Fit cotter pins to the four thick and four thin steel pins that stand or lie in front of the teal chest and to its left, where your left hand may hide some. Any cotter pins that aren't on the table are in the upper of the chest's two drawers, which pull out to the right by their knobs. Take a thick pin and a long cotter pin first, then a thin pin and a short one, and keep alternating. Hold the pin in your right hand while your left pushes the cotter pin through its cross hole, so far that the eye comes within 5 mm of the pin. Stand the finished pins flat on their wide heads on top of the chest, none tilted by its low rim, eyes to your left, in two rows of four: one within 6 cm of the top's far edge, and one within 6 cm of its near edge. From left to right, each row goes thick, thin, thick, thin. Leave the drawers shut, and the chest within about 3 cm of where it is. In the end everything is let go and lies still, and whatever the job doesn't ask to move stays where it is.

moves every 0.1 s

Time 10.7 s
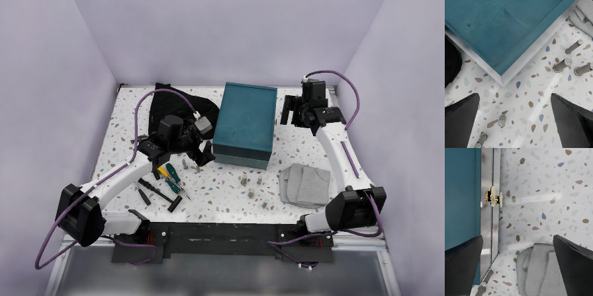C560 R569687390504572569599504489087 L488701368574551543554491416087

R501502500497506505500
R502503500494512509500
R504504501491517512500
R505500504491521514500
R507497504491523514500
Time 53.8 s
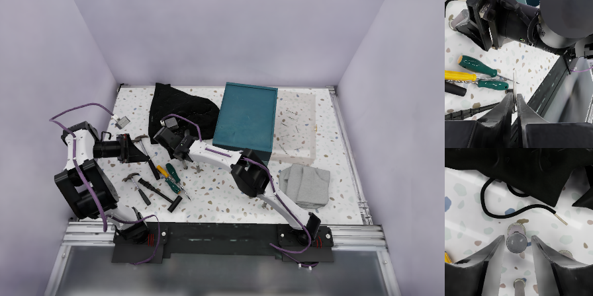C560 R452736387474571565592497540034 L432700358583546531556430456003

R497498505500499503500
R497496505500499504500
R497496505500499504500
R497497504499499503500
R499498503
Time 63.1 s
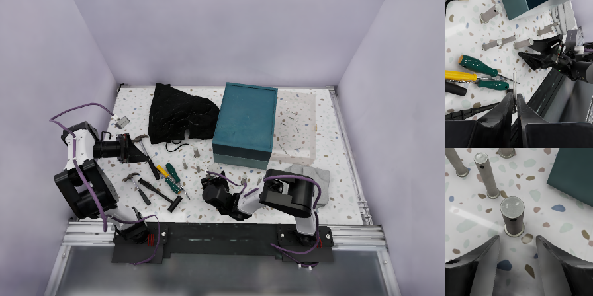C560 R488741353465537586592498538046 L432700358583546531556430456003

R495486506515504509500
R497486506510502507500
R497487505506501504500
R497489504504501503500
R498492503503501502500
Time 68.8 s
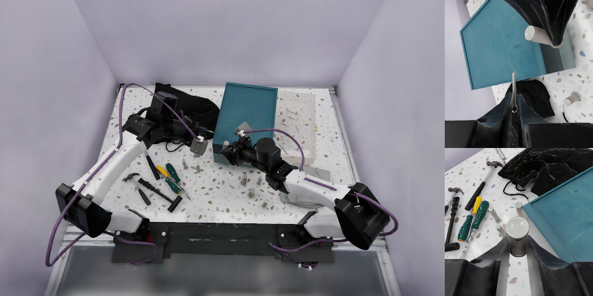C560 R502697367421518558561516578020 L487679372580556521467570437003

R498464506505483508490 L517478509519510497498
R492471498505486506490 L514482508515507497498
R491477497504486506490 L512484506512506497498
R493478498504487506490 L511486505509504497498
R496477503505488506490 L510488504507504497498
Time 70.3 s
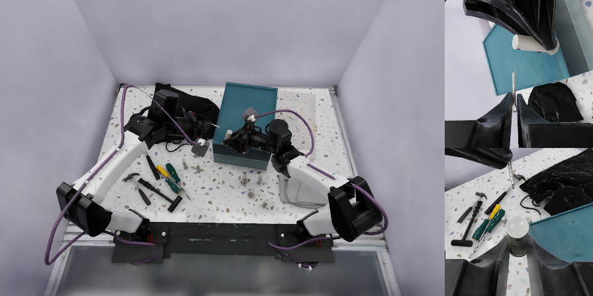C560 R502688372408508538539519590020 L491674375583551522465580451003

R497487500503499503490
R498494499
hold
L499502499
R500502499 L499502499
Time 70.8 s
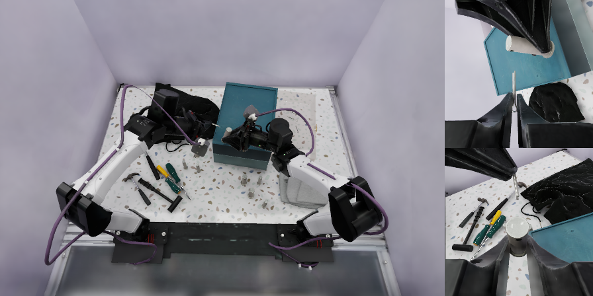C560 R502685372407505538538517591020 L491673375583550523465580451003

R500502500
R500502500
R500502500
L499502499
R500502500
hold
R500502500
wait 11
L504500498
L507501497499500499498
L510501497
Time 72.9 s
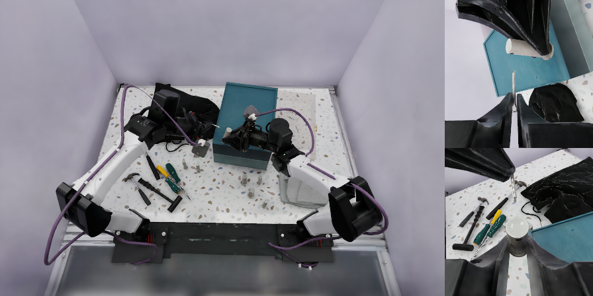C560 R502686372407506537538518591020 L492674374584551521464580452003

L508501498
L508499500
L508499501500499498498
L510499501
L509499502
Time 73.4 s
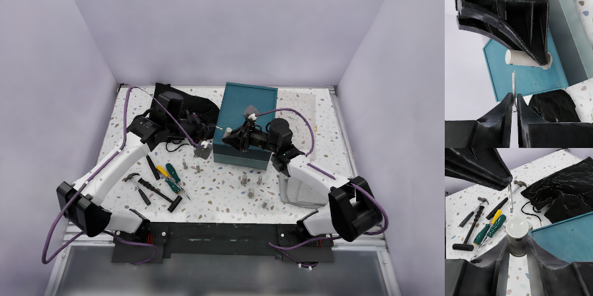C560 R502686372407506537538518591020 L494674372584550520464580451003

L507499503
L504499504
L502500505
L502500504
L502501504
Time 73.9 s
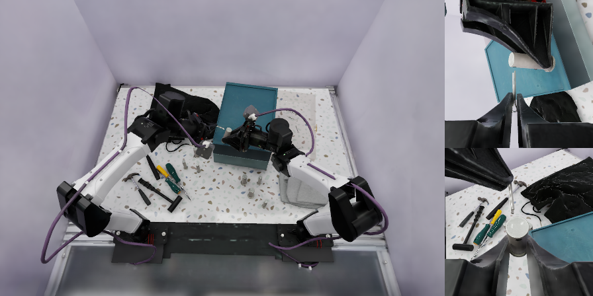C560 R502686372407506537538518591020 L495673372585549521465580451003

L502502503
L502502502
L501503501
L501503500
L500503500
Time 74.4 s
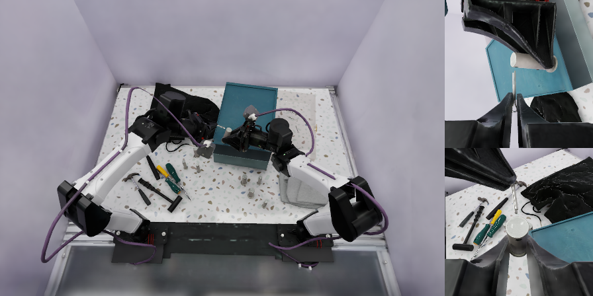C560 R502686372407506537538518591020 L496673373585549522466580451003

hold
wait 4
L502500499
L505501498
L505500498
L504500499
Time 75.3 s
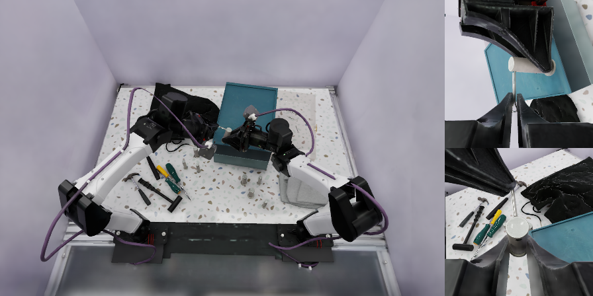C560 R502686372407506537538518591020 L497674372584549521465580451003

hold
hold
hold
L502499500
L504499499
L503499499
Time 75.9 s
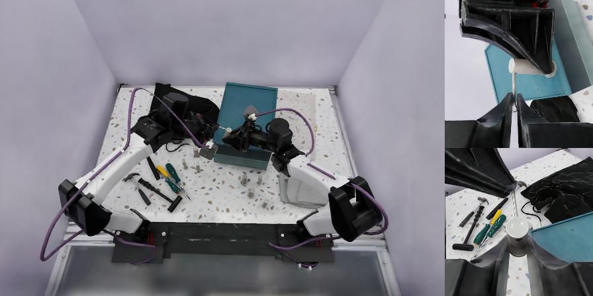C560 R502686372407506537538518591020 L497674372584549521465580451003

L502499500
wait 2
L504500499
L507501498
L509501497
L509501498
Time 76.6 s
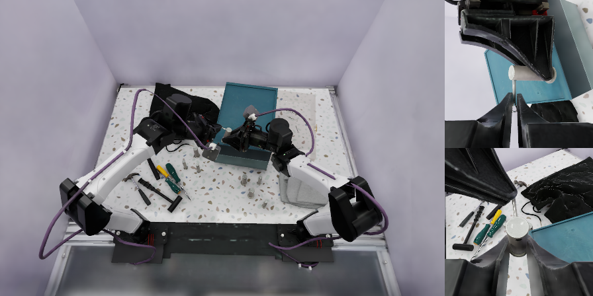C560 R502686372407506537538518591020 L500674371584550521465580451003

L507501498
L507501498
L508501498
L507501499
L505500499
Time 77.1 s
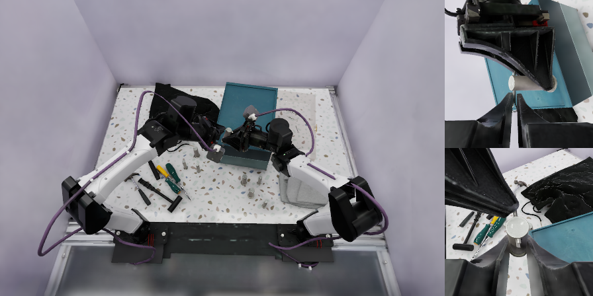C560 R502686372407506537538518591020 L503675370584550521465580451003

hold
hold
hold
hold
L500499501500500499517
L500499500500500499517
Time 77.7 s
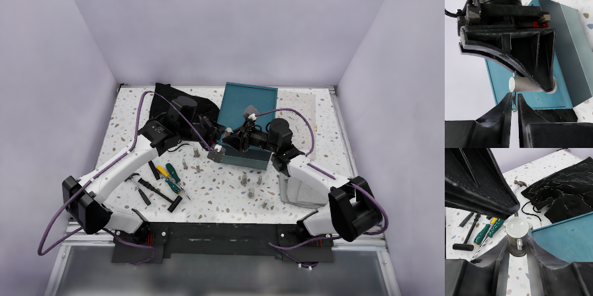C560 R502686372407506537538518591020 L503675370584549521466580451011

L500499500500500500515
hold
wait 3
L494499504
L490500507
L487499508
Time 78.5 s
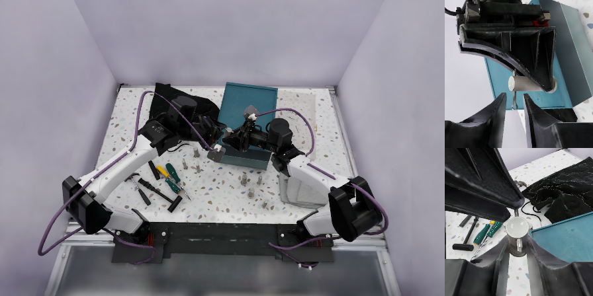C560 R502686372407506537538518591020 L502675371584549522466580450019

L489499507
L490498505
L492498503
L492497504
L492497504
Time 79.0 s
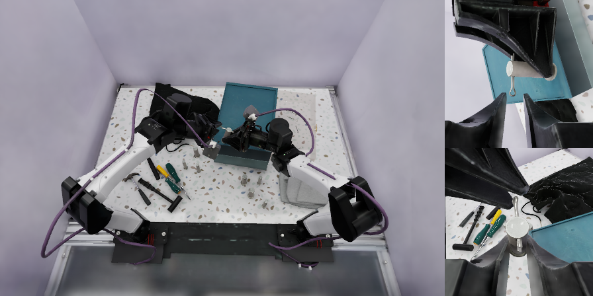C560 R502686372407506537538518591020 L498676373584550522466579449019

L492497504
L494496503
L496496501
L499495500
L500495500
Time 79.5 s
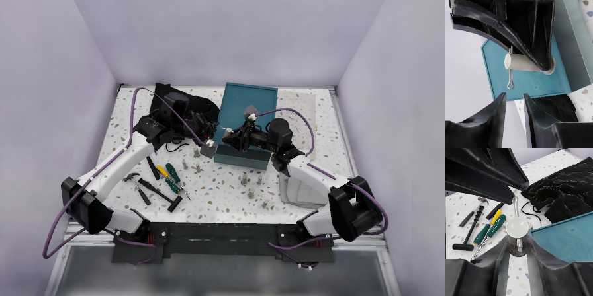C560 R502686372407506537538518591020 L497676374584550522466579449019

L500495500
L499495500
L499494500
L500494501
L500496500
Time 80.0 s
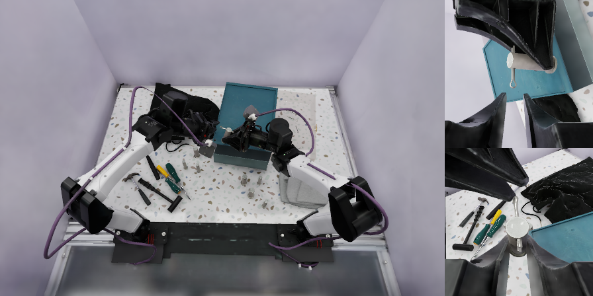C560 R502686372407506537538518591020 L497675374584549521465580451019

hold
hold
hold
hold
L500501501500499500481
L500500502500499500481
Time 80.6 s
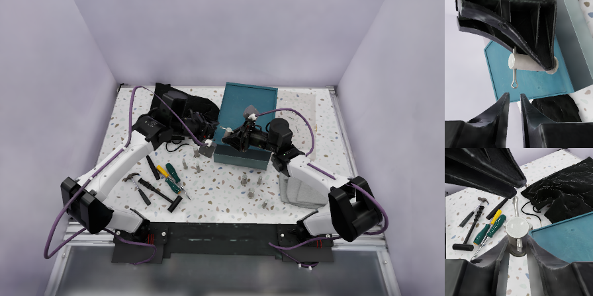C560 R502686372407506537538518591020 L497675374585549520465580451006

L500500502500499500489
L500500502
L505501500
L510501498
L513502497
L514502498
L515502498
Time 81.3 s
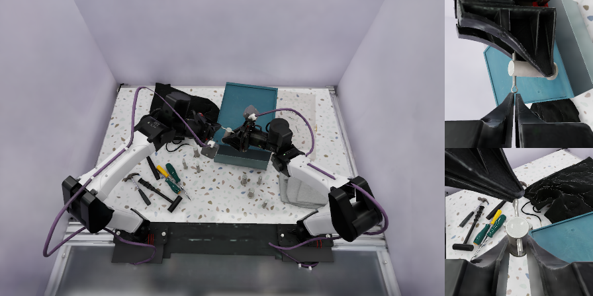C560 R502686372407506537538518591020 L499675373585549520465580451000

L514502499
L514503499
L514503499
L510503500
L507502501
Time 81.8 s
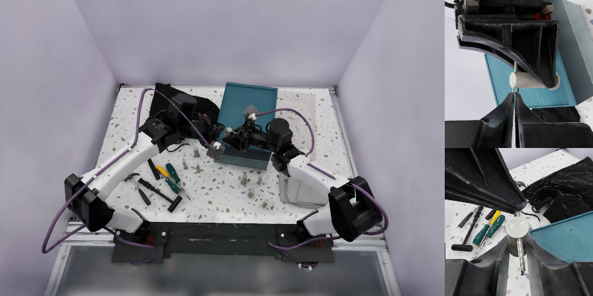C560 R502686372408506538539518590020 L502676372584550521465580451000

L507502500
L507502499
L503502500
L499501501
L496500502
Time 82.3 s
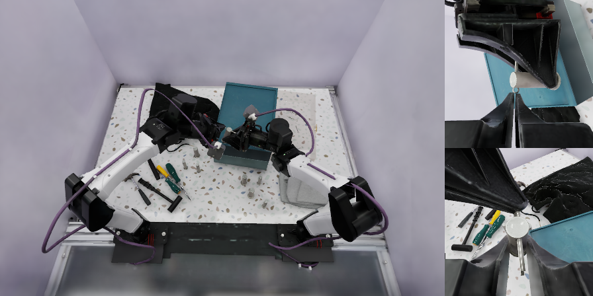C560 R502686372408506538539518590020 L502676373584550522465580451000

L494500503
L493499502
L491499503
L490499502
L493499500
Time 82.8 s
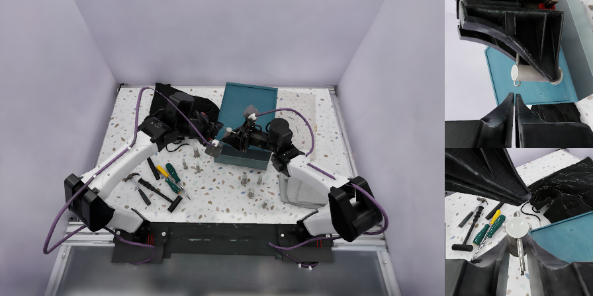C560 R502686372408506538538518591020 L500675374584549522466580450000

L495499498
L497499497
L497499497
L497499498
L497499498
L497498498
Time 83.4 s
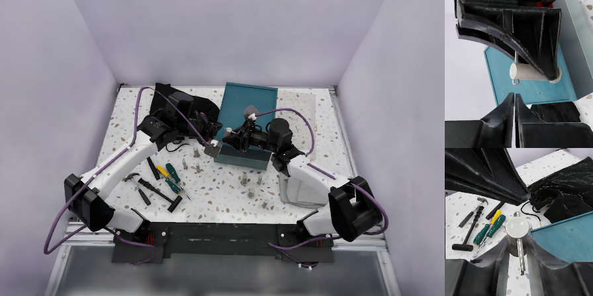C560 R502686372408506538538518591020 L500676374584549521466580450000

L498498498
L498498498
L499497499
L499497499
hold
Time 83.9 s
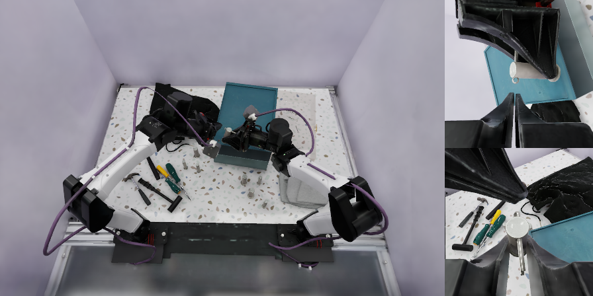C560 R502686372408506538538518591020 L499675374584549521466580451000

hold
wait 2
R506500511501499499490
R512499522501499498490
R511499535502498497490
R509495546504498496490
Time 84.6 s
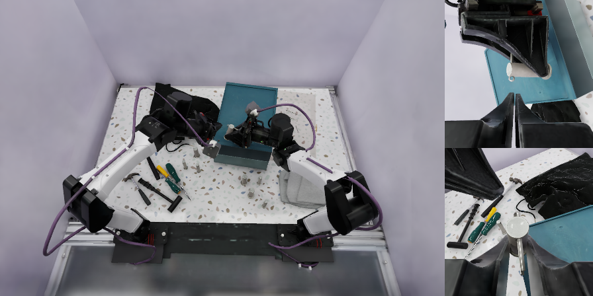C560 R504687378408508537538518591020 L499675374584549521466580451000

R505494545505496496490
R503497544504496496490
R504500543504496495490
R504501544504496495490
R503499530503496496490
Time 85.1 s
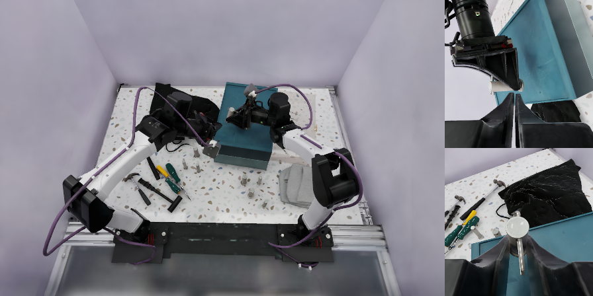C560 R505687397407510535536513592020 L499675374584549521466580451000

R504500530503497496490
R504500532502496496490
R504499542503496495490
R505501533502498496490
R507504531501498496490
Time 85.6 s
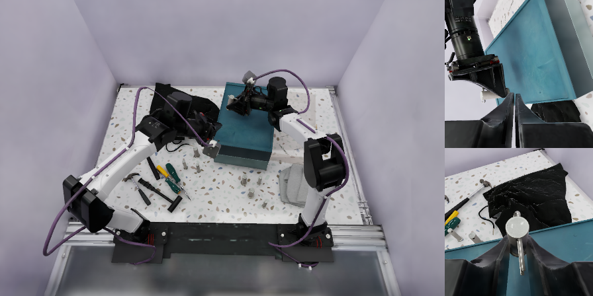C560 R506688411406513533534508594020 L499675374584549521466580451000

R506504531500497496490
R504500542502496496490
R506501532501498496490
R508505530500498495490
R507505529499497495490
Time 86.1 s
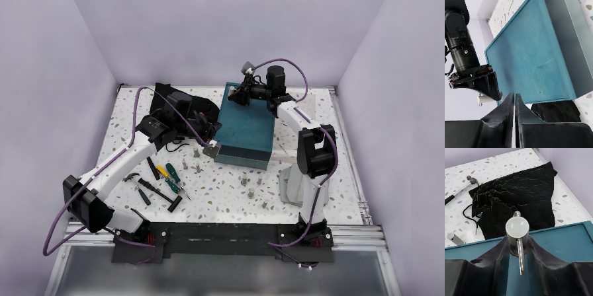C560 R506689424406515531532505595020 L499675374584549521466580451000

R505501539501496495490
R506503528500497496490
R508510523498498496490
R508512518497497496490
R506507521499497497490
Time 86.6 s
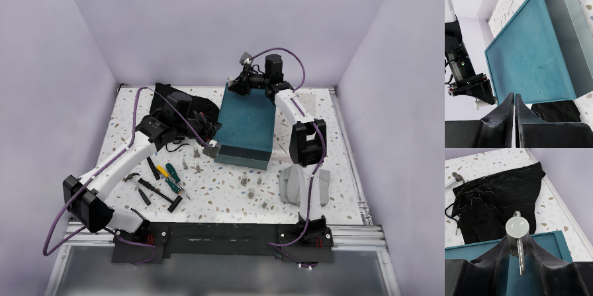C560 R506690438406518530530501595020 L499675374584549521466580451000

R506506519499498497490
R508507512498498498490
R507507507498498498490
R506507504498498499490
R506507503
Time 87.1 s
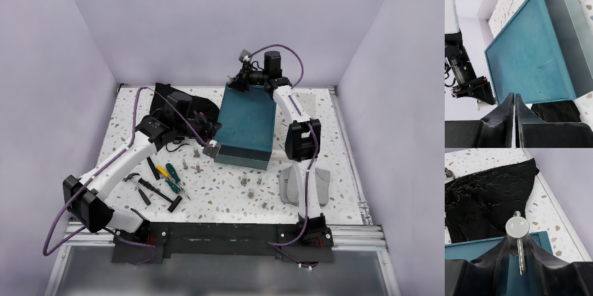C560 R507693443406520529530500595020 L499675374584549521466580451000

R505506503
R506505503499498499490
R506505504
R506503502
R506501500
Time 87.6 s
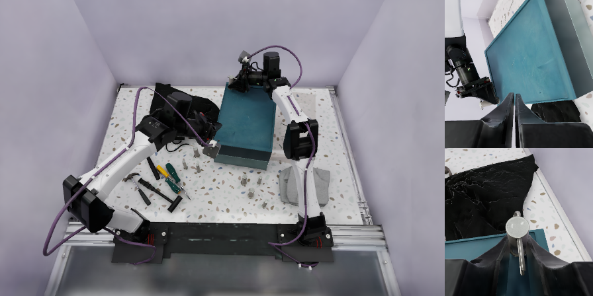C560 R507696445407521529529500596020 L499675374584549521466580451000

R506499498
R505497498
R505496498
R505496499
R505497499
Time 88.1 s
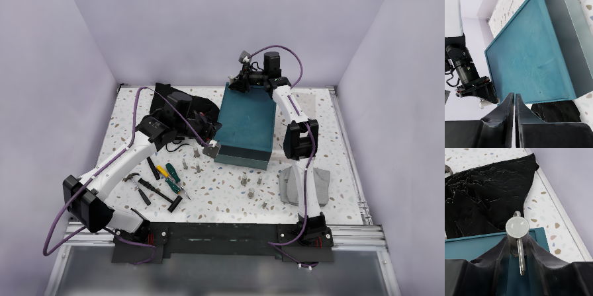C560 R508696445406521528529500596020 L499675374584549521466580451000

R504499499
R502502498
R499502498
R498502499
R498502499
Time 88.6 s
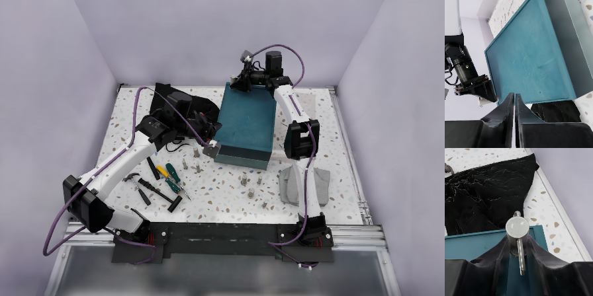C560 R509696445406521527528501596020 L499675374584549521466580451000

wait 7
R498504499
R497507499500500498490
R497510499
R498508501501500497490
R498509501500500497490
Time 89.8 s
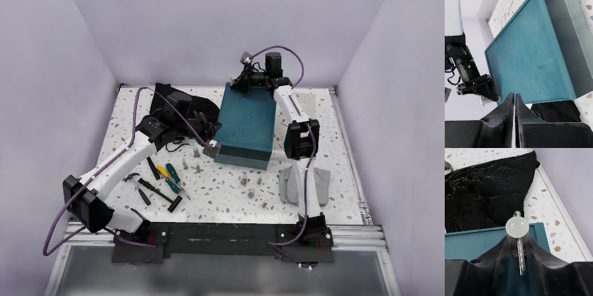C560 R509698445406522527528501596020 L499675374584549521466580451000

R498510501
R498507501
R498503501
R499503501
R498503501
R499503501500501498515
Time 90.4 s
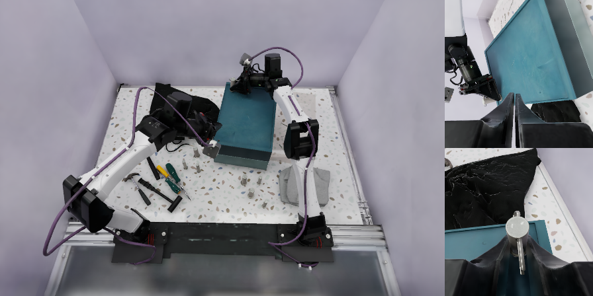C560 R509699445406523526527500596020 L499675374584549521466580451000

R499503501500501498515
R499503501499501499514
R500504501
R501505502
R502504502
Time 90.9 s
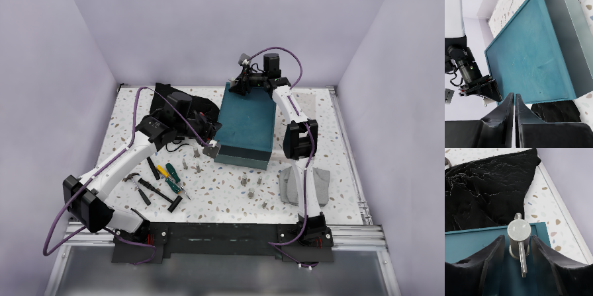C560 R508700445407524527527499596033 L499675374584549521466580451000

R502502501
hold
R501498500
R504497499
R508497499
R510496498
R510496496
R522491491500501498500
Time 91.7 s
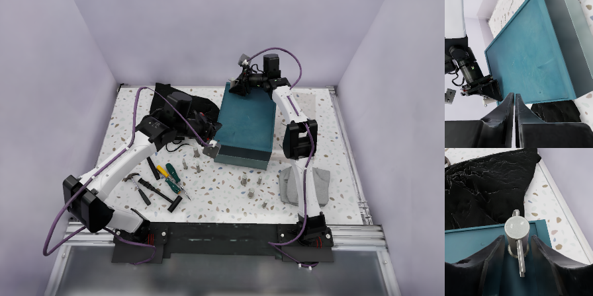C560 R508701445407524527527500596033 L499675374584549521466580451000

R533486485500502495500
R543479480500504491500
R549473477501506488500
R548469476503506486500
R546468472504506484500
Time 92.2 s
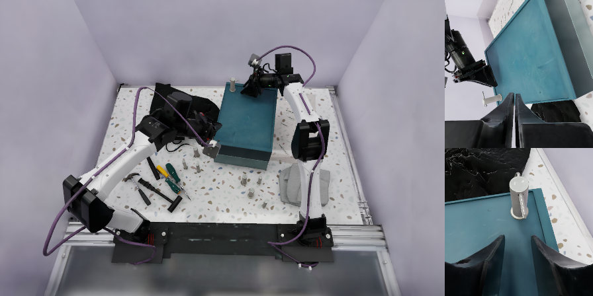C560 R522697440412535531533499594033 L499675374584549521466580451000

R544470471504507483500
R543477471502507483500
R546484471500508483479
R548489471498509484479
R551493470496510484485
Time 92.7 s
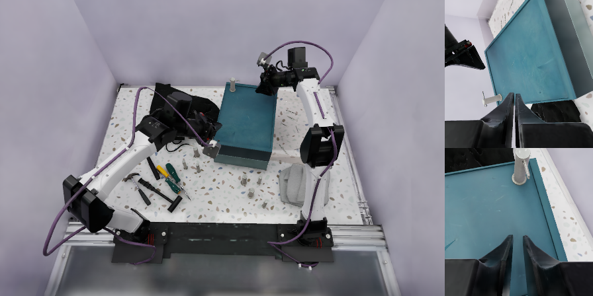C560 R536690431423551539540492591013 L499675374584549521466580451000

R539494476497508488500
R538494476497507489500
R539497474496507489500
R544499470494508488500
R537496475496507491500
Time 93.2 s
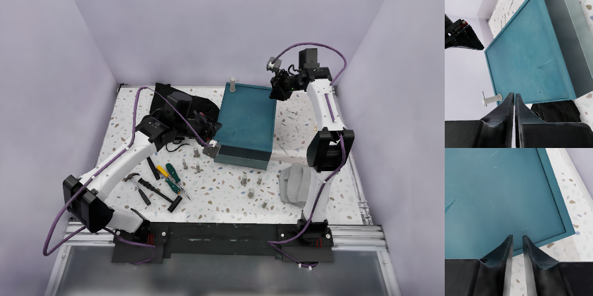C560 R550691424435563542548492587013 L499675374584549521466580451000

R537499474495507490500
R536504473493507489500
R538509471491507489500
R534520472489508488500
R528528473488507487500
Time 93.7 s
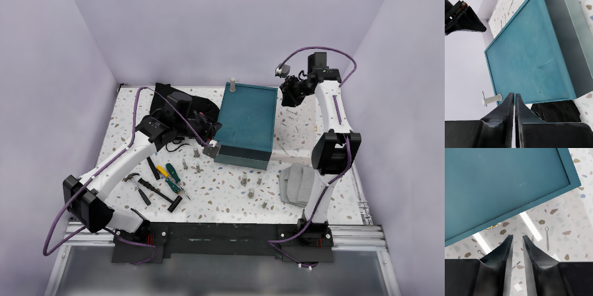C560 R561696417447575539555495583013 L499675374584549521466580451000

R519530476489506488500
R512530481491504489500
R507527486493503491500
R505523490495502493500
R501518494497502495500
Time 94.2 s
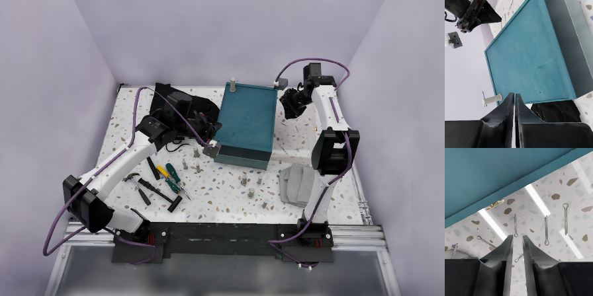C560 R566709411458586531559500581013 L499675374584549521466580451000

R500514497498502496500
R499514498498502497500
R499513499
R498515498
R498516497498500500500
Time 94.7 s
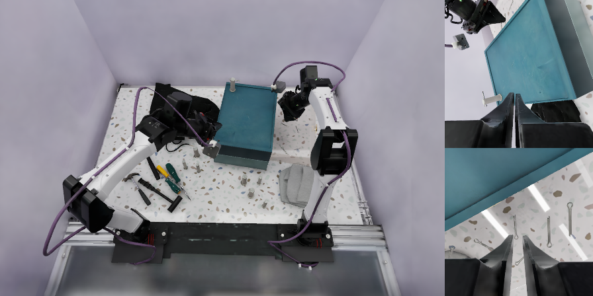C560 R566712411462587530560499580013 L499675374584549521466580451000

R498515498498500500500
R498515499
R498516498498500500500
R497516497
R497513497
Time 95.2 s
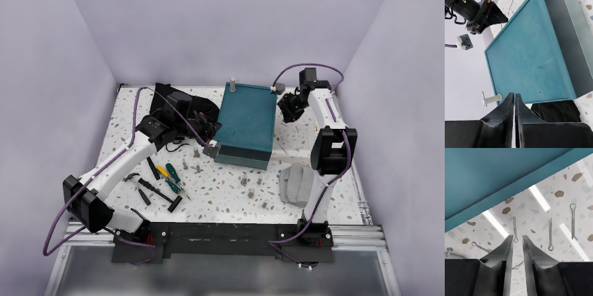C560 R566715411462588530560499580013 L499675374584549521466580451000

R497510498
R498509497
R498509497
R498508497
R498506498
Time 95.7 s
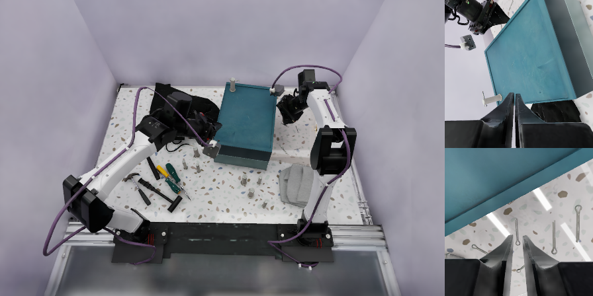C560 R566717410462588528560500580013 L499675374584549521466580451000

R499502499
hold
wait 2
R502501499500499500500
R505503498500497500500
R505505498500496500500
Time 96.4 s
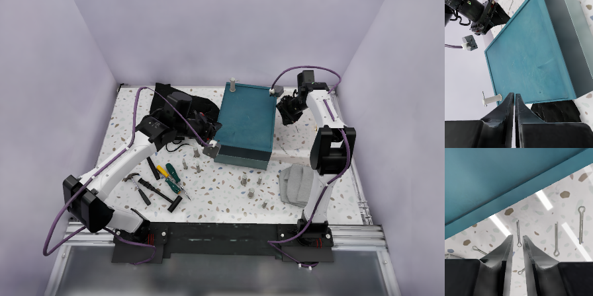C560 R566718410462588528560501580013 L499675374584549521466580451000

R503507498500496500500
R502510499500496500500
R501512500
R501509501
R501505502
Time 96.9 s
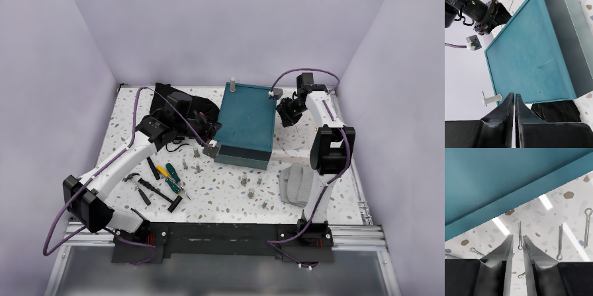C560 R566720409462589526558501582013 L499675374584549521466580451000

R502505501
R502505501
R502505500
R502505500
R502505500
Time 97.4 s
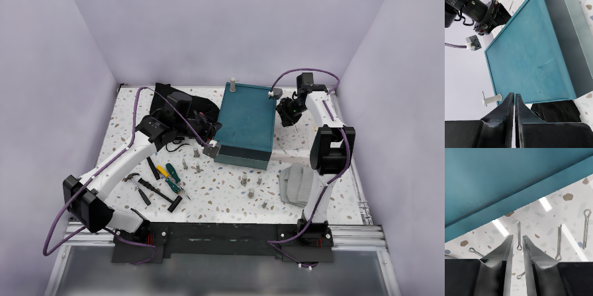C560 R565720410461588527557500582013 L499675374584549521466580451000

R503505500
R503505500
R503505500
R503505500
R503505499
R504505499500500499487
R503505499499500499487
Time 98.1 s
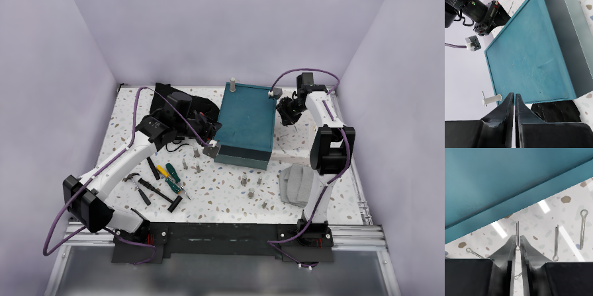C560 R565720411460587528556499583004 L499675374584549521466580451000

R504505497498501499494
R504505495497501499500
R504505495497501499500
R504505495497501499500
R504500495497501499499
R504495495
R502482490497502499499
R500469486497503500499
R497452473500508500499
